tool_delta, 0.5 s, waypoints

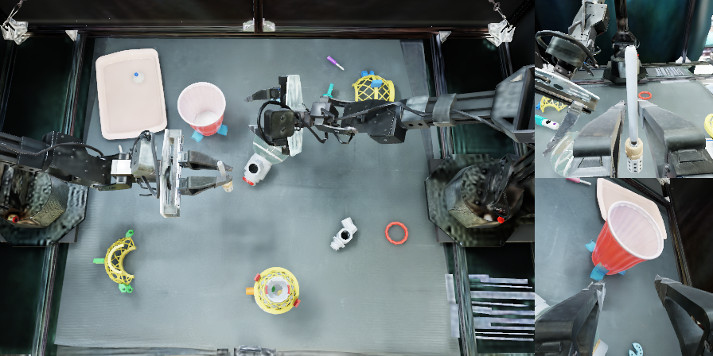R -27 807 364, -86 45 24, -5 -54 84, 47. L -66 720 209, 100 -2 0, 0 -2 -100, 5. Camera 934, 1 96 27, 100 -1 0

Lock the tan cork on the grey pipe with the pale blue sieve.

R449545537531453471501 L496500499500498500495
